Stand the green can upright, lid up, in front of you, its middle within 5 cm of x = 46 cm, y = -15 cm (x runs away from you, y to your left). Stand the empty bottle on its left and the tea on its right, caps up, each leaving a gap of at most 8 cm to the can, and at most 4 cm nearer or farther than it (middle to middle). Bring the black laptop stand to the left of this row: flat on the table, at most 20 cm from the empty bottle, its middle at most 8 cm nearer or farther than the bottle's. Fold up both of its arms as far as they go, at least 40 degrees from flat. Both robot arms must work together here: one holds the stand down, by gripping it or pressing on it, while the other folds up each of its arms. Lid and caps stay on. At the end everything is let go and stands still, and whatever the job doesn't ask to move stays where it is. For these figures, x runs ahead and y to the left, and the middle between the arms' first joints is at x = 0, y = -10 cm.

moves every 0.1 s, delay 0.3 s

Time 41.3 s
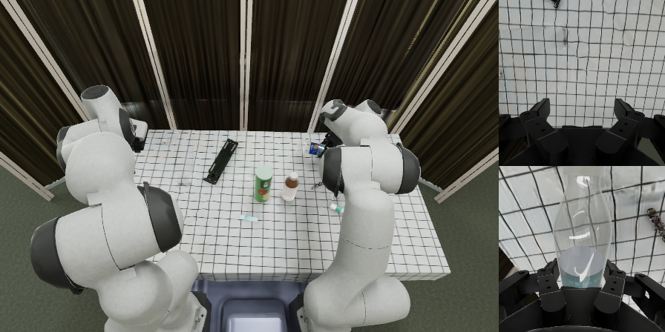C557 R587756441466594510474500404055e573637337 L403715393500600499500499400085e447611290

R473399476499497500490
R470406473498495497490
R465413470496492492490
R461417470495489487490
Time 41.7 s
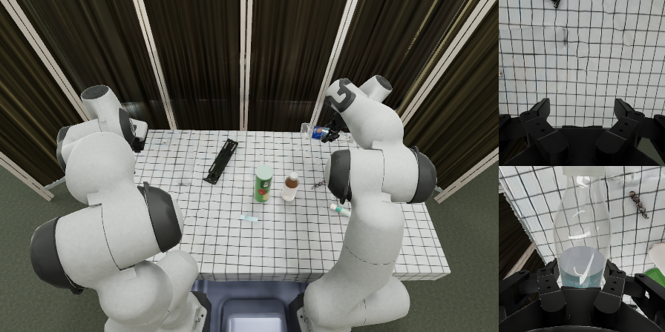C557 R584729441466593511474501404055e572629328 L403715393500600499500499400085e447611290

R456422469495485482490
R452425468496483479490
R447433467497480476490
R445439465498478473490
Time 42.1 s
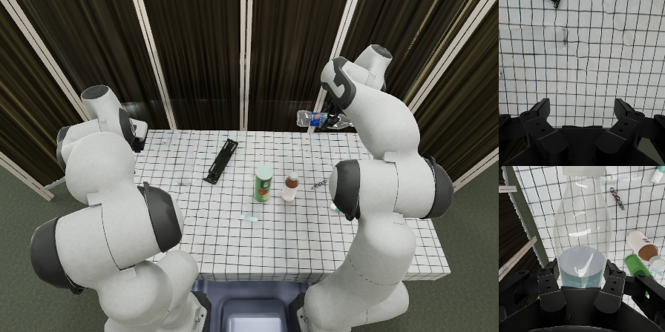C557 R576703435476597505482501402055e570620316 L403715393500600499500499400085e447611290

R443450463500476470490
R442457462501475469490
R441468460504475468490
R442475459506474467490
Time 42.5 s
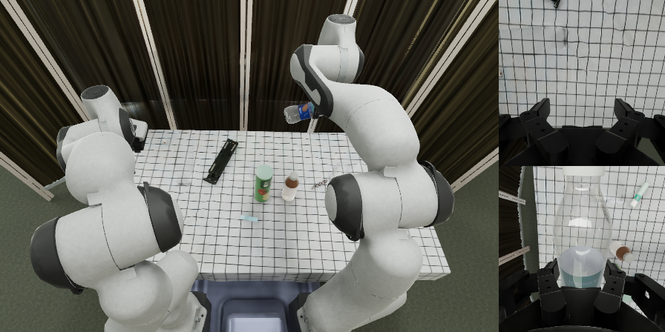C557 R560682429505600502502502400055e565617308 L403715393500600499500499400085e447611290

R442487458508474467490
R444497455510474467490
R445510454512474468490
R448519453514474469490
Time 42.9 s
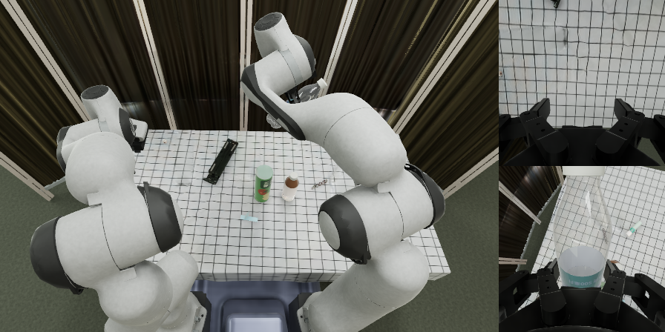C557 R540671422538591514529503404055e560615301 L403715393500600499500499400085e447611290

R450532455515475472490
R452542458517475474490
R457554462516477477490
R461563465515479480490
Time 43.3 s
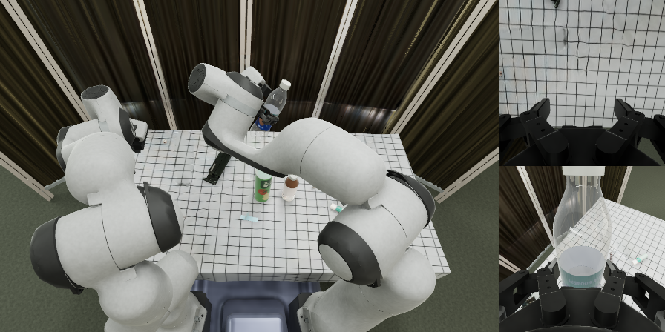C557 R520672412560569540553502416055e556614294 L403715393500600499500499400085e447611290

R467574471511485485490
R470581477507490490490
R476585484503495494490
R480585489500498496490
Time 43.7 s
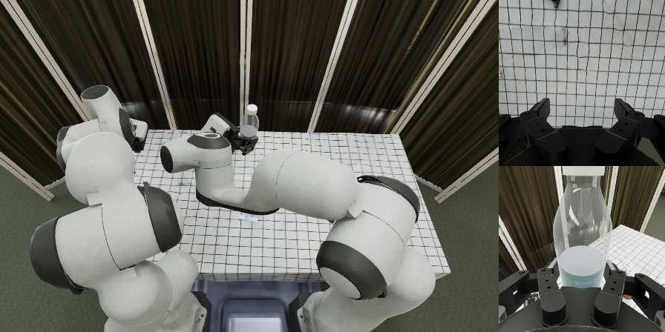C557 R503687402561545565572503430055e551614292 L403715393500600499500499400085e447611290

R486578493499499497490
R489571495
R492560497
R493552498
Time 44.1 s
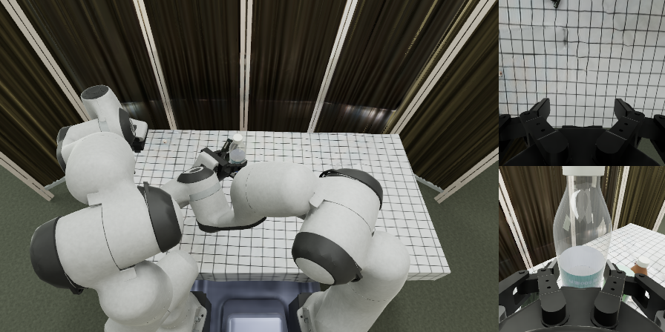C557 R495712396559538571576502435055e541619299 L403715393500600499500499400085e447611290

R495544498
R497540498
R498535498
R499531498
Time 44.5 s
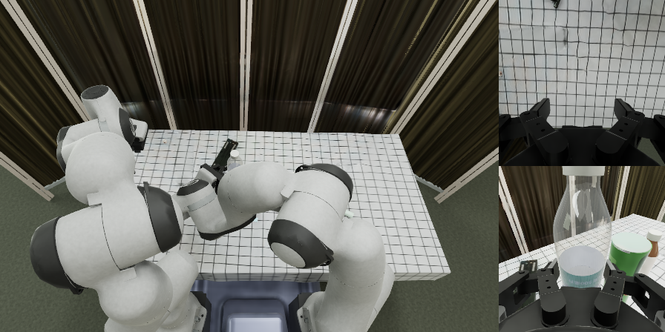C557 R493733395559538571576501435055e532627307 L403715393500600499500499400085e447611290

R499527499
R500524499
R500521500
R501519500
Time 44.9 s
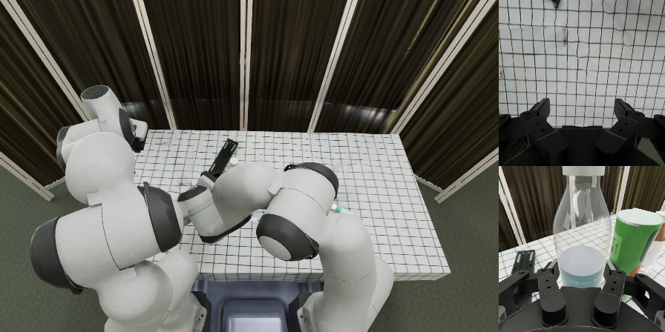C557 R492742394559538571576501435055e528631311 L403715393500600499500499400085e447611290

R501517500
R502515499
R502513499
R502512499
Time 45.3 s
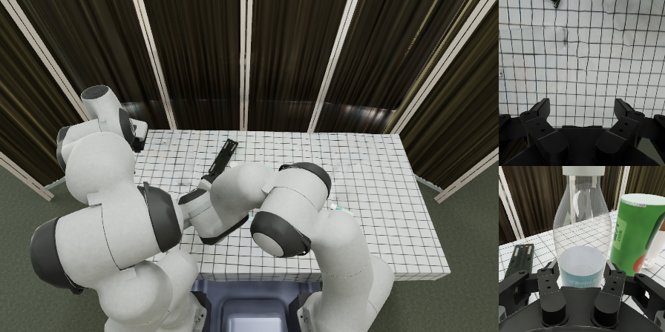C557 R492748394559538571576501435055e525634313 L403715393500600499500499400085e447611290

R501511499
R501510499
R501507499
R502505500
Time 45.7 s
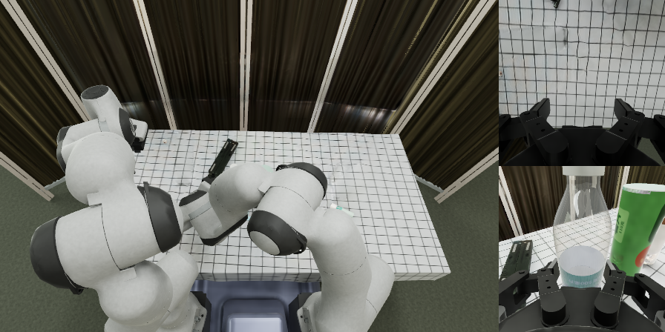C557 R492751394560538571576501435055e524636315 L403715393500600499500499400085e447611290

R502503500
R502502499
R502502499
R502502499
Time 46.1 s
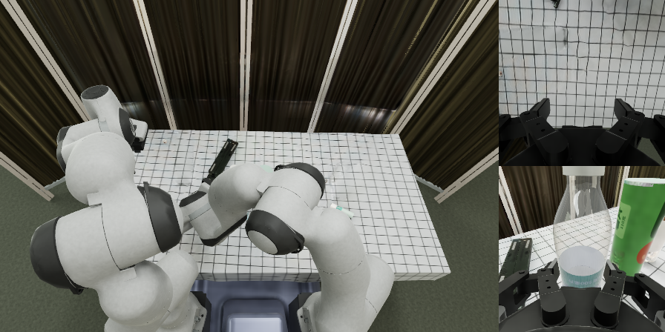C557 R491753394560538571576501435055e523637315 L403715393500600499500499400085e447611290

R502502499
R502502499
R502501499
hold
hold
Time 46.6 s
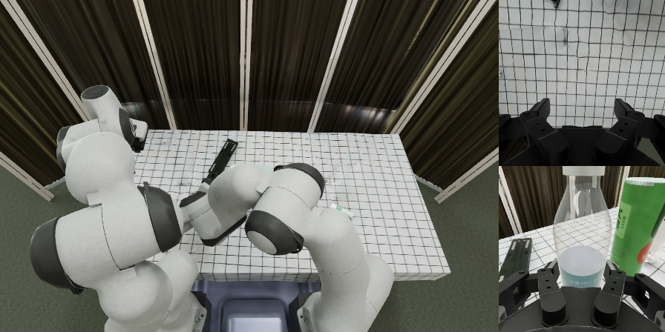C557 R492753395560538571576501435055e523637315 L403715393500600499500499400085e447611290

hold
hold
hold
hold
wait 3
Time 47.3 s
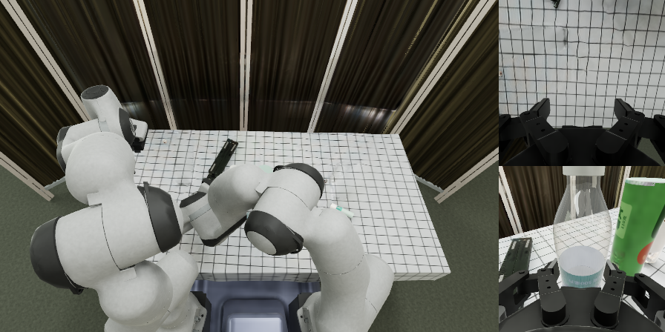C557 R492753395559538571577500436055e523638315 L403715393500600499500499400085e448611290

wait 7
R501500499500500500525 L514487510
R500500500500500500525 L529473521
R500500500500500500525 L548466537500492501500
R500500500500500500520 L562463549500485502500
R490494494500500501509 L569474556500477502500
R481488487 L568488558499473502500
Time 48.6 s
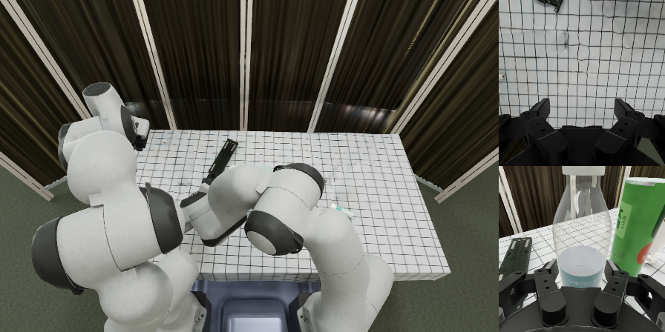C557 R492753394560538571577500436066e523638315 L406712395501600499500499400085e448611290

R466478469 L562506559498470502500
R454468453 L557519562498468500500
R477457449493503507500 L555531564498467499495
R503450452485503513500 L554539564498466498495
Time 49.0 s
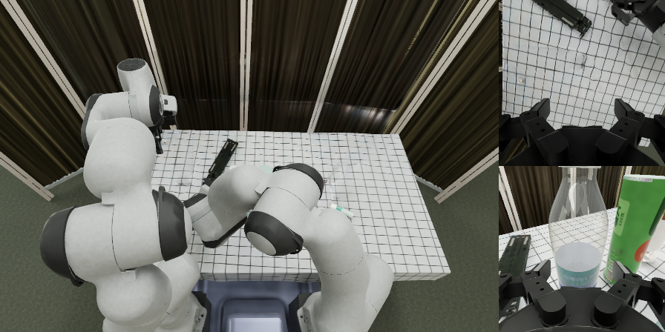C557 R490754392558538572578499437081e523637313 L431702409496600500525501403085e448612294

R541447467481503516500 L555546563497465498500
R570445479480503518500 L555550563497465498500
R589448485481503518500 L554556561497466499500
R595453484482502517500 L552561560498466500500
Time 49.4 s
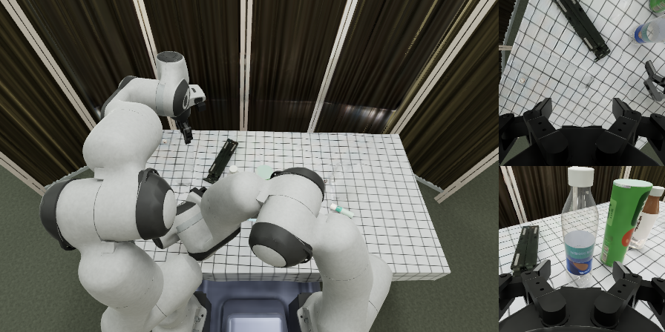C557 R483747379556547568578499437081e526631307 L446708421494600499552502415080e442615305

R594458483483502517500 L549569558498468500500
R591461482484502517500 L546574555498470501500
R587463484484502516500 L541577551498476501500
R585464486485501516500 L536579549499481501500
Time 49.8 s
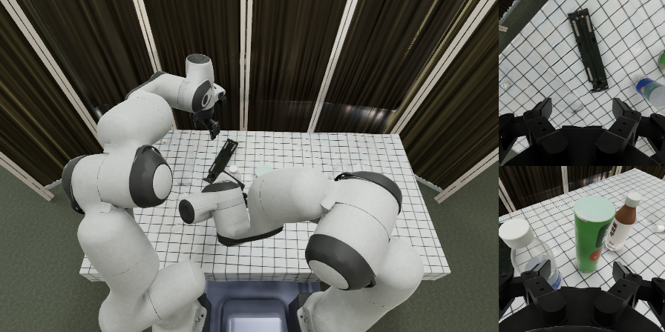C557 R506735378547569555577498436081e551615293 L464723434496600495578500437080e437626325

R583466488486501516500 L527572542500487501500
R581468489486501517500 L520564537501491501500
R580470490487501517500 L511544529502494501500
R579471491487501517500 L504526523502496501500
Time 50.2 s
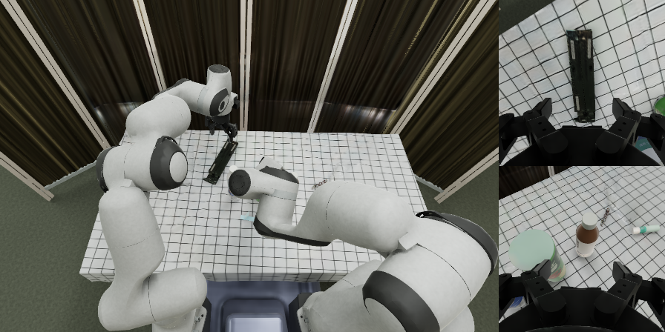C557 R534725376537584540577496436081e572611272 L478743444498600491589498455080e441640341

R580474492486501516500 L499513519503497502500
R581475491485501515500 L497507517503497502500
R581477493485502515500 L497506514503497502500
R581477495485502515500 L498509512502497502500
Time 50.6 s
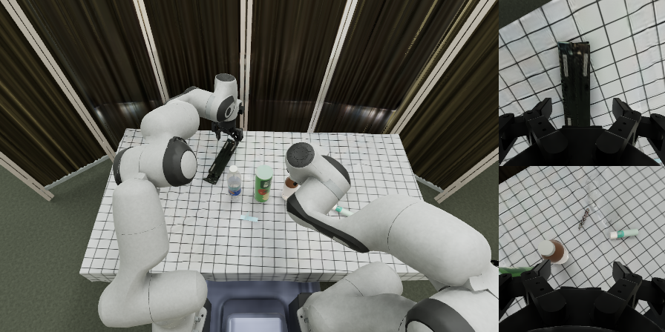C557 R560718375525593527577498436081e587614258 L482755448499599489591497459080e444650349

R578482497486502514500 L499510509501498502500
R576486499486501514500 L501510507
R563494500489501511500 L502507504
R552501503491501507500 L501503502
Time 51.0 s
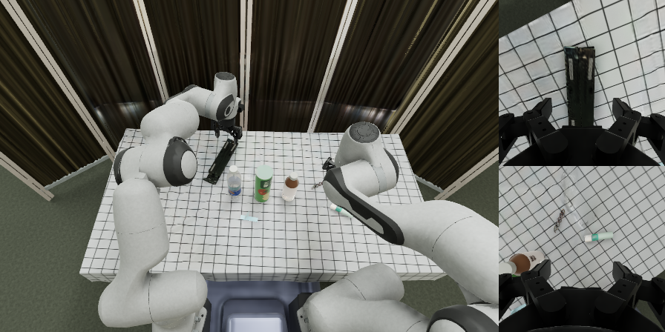C557 R591713373510599511577499436081e594618252 L481754451497600491592499460080e444652349

R530503505493501503500
R512502505494501501500 L499496500
R501499506495501501500 L499496499
R497497506496501501500 L499497498
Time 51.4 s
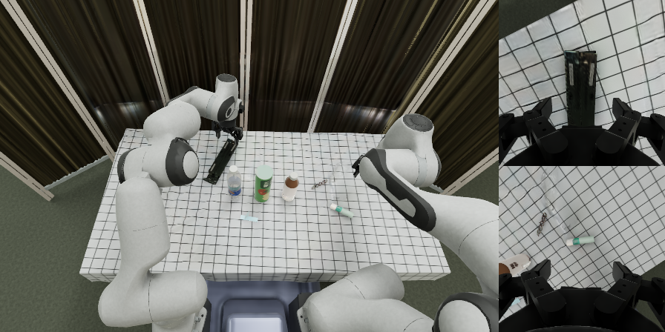C557 R608712371501600505577503436081e597619252 L482757452497600491592499461080e444654351

R497495505496501502500 L499498497
R497494505497501502500 L499498497
R499495504497501501500 L499498497
R500497503 L499498497
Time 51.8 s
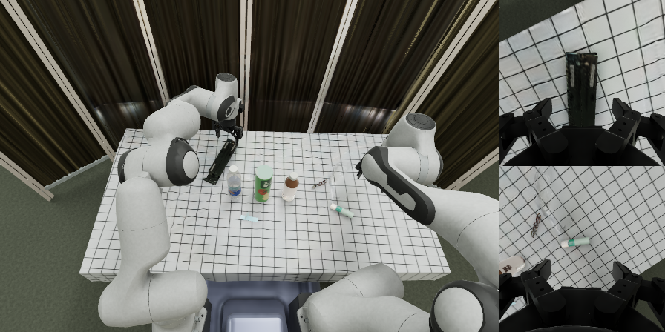C557 R610714371501600502577501436081e596618255 L482757453497600492592499461080e444654351

L499498498
L499498498
L499498498
L499498498
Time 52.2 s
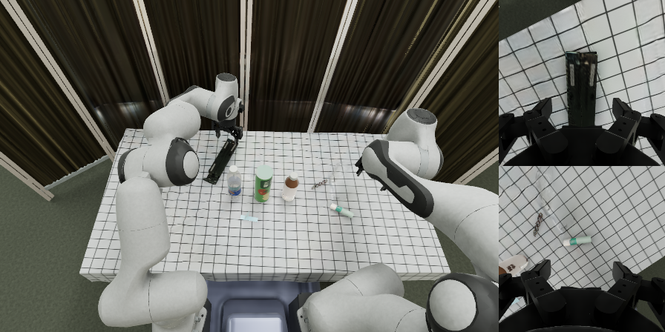C557 R610713373500600500576500435081e595617258 L482757452497600491592499461080e444654351

L500499498
L500500498
L500501498
L500501497
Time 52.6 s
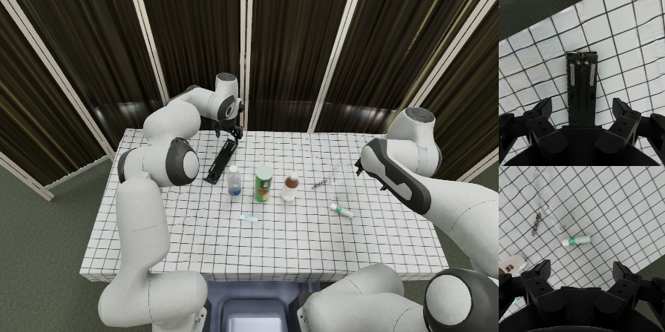C557 R610713373500600499576499435081e594616259 L481756452497600492592499461080e444654351

L499501498
L499501498
hold
hold
hold
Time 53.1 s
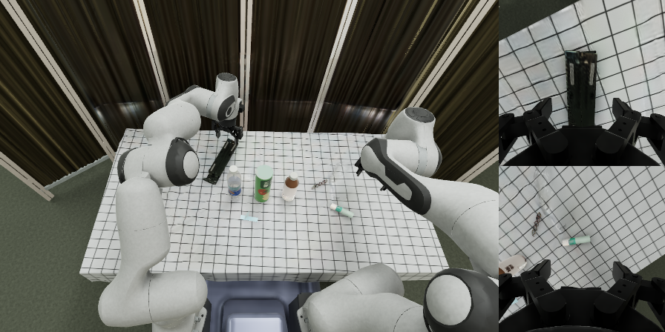C557 R610713373500600499576499435081e594616259 L482756452497600491592500461080e444654351

hold
hold
hold
hold
